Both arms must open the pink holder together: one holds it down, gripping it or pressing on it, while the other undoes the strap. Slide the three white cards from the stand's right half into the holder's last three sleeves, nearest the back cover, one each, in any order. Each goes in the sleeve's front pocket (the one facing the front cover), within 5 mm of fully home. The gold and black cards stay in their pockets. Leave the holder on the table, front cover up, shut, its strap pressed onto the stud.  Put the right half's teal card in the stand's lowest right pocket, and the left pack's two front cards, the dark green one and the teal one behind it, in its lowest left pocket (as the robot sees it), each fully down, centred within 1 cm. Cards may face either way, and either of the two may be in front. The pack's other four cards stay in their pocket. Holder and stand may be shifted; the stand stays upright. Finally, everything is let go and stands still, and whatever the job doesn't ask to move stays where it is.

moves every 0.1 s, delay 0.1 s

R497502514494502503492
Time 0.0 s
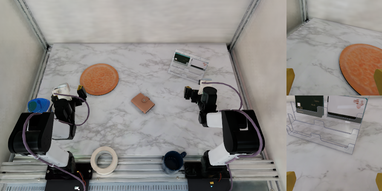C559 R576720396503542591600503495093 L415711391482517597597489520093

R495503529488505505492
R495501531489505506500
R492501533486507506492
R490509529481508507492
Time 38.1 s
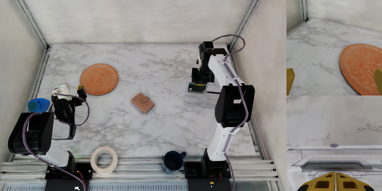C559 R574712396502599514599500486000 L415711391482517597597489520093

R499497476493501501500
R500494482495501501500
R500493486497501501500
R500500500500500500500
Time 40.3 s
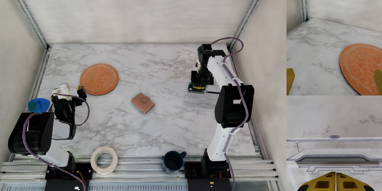C559 R574715393502599510599499487000 L415711391482517597597489520093

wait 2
R500506498502500501500
R501512496503500501500
R501512497504500501500
R501505505507500501500
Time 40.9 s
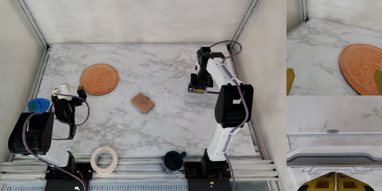C559 R574719389502600505599498487000 L415711391482517597597489520093

R501498513510500501500
R501496514510500501500
R502494515508500501500
R502493515507500501500
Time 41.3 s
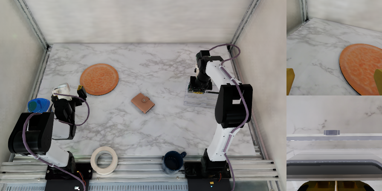C559 R574722390502600507599499487000 L415711391482517597597489520093

R502492514506500501500
R502492517506500501500
R502492520506500501500
R502493519506500501500
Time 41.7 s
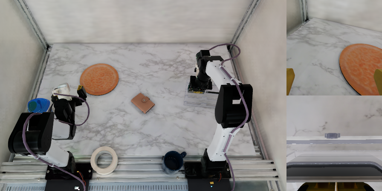C559 R574721391502600509599499487000 L415711391482517597597489520093

R502497514504500501500
R502500510
R502501510
R502500510
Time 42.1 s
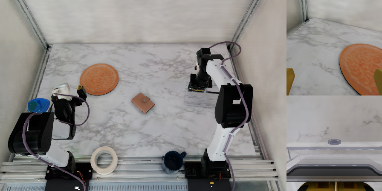C559 R574720392502599511599499487000 L415711391482517597597489520093

R502500510
R502500509
R502500507
R501500505
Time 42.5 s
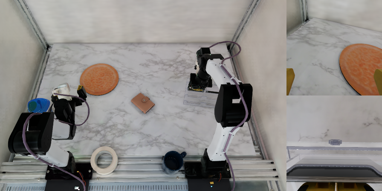C559 R574720393502599511599499486000 L415711391482517597597489520093

R501499504
R501499504
R500499503
R500499502
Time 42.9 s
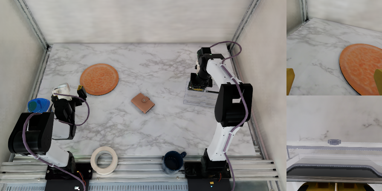C559 R574720394501599511599500486000 L415711391482517597597489520093

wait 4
R500495497
R499490494
R499480494
R499469495
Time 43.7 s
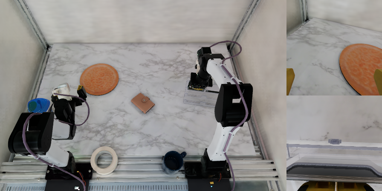C559 R574720395501599512599500486000 L415711391482517597597489520093

R500465499
R500467498
R501480493
R501492487495500499500
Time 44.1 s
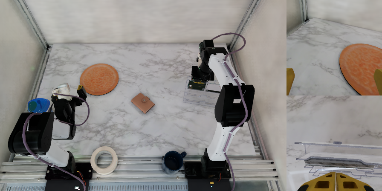C559 R574710399501598518599501487000 L415711391482517597597489520093

R501501483493500499500
R501503484493500499500
R501502486494500499500
R501502487495500499500
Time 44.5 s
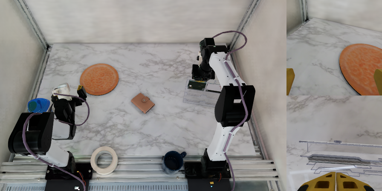C559 R574709399501598518599501487000 L415711391482517597597489520093

R501501489496500499500
R501501492497500499500
R501501494
R500500496
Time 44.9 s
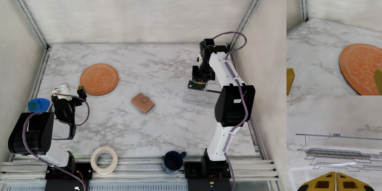C559 R574709396501599514599501487000 L415711391482517597597489520093

R500500498
hold
hold
hold
R501501502500502500500
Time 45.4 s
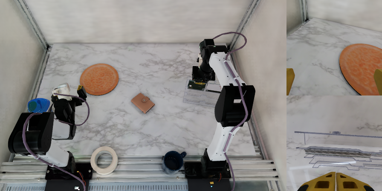C559 R574709396501599513599501487000 L415711391482517597597489520093

R502501506500503500500
R502501508500504500500
R503501511501505500500
R504502514501507500500
R504503515501508500500
R504502513501507500500
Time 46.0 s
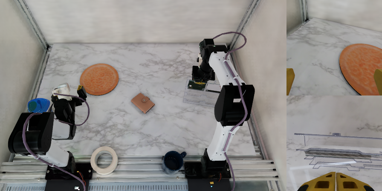C559 R574710397501599513599501486000 L415711391482517597597489520093

R504502510500506500500
R504501508500505500500
R505500508501505500500
R505501507501505500500
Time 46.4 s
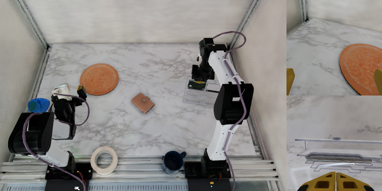C559 R574710398501599513599501484000 L415711391482517597597489520093

R504501507501505499500
R503501506500504499500
R502501505
R501500502
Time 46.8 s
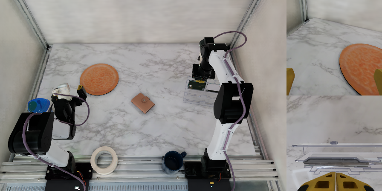C559 R575710400502599513598500481000 L415711391482517597597489520093

hold
R501502500
R501505501499499500500
R501507502
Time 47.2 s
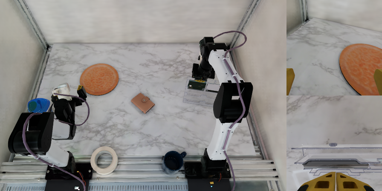C559 R575710400503599513598500480000 L415711391482517597597489520093

R501510502498499500500
R500507502
R500504502
R500501502
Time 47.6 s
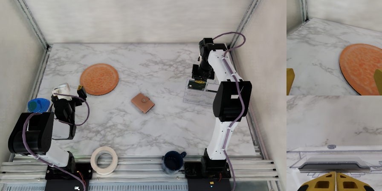C559 R576712400503599511598500479000 L415711391482517597597489520093

R500502502
R500502502
R500502502
R500501502
R500502502
R499502502
R500501502
R499501501
R500501501
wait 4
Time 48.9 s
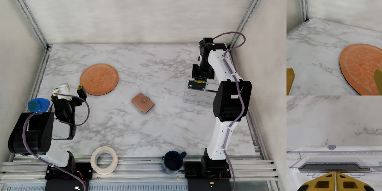C559 R576712400503599511598500480000 L415711391482517597597489520093

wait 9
R499501496
R498502493498500500500
R498502490
R497502487
R497502487
R497502486
R496502483496500500500
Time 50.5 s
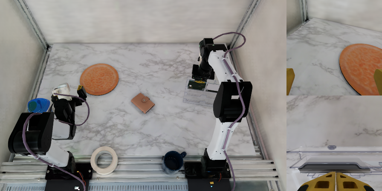C559 R576712400503599512598500480000 L415711391482517597597489520093

R496502482495500500500
R496502479494500500500
R496502476494500500500
R496502476494501500500
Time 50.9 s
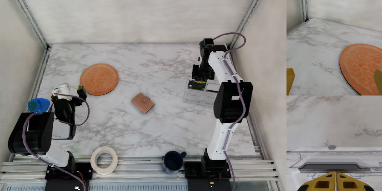C559 R576712400503599514598500480000 L415711391482517597597489520093

R496502476493501500500
R496502477492501500500
R497502477492500500500
R497502477492501500500
R497502477492501500500
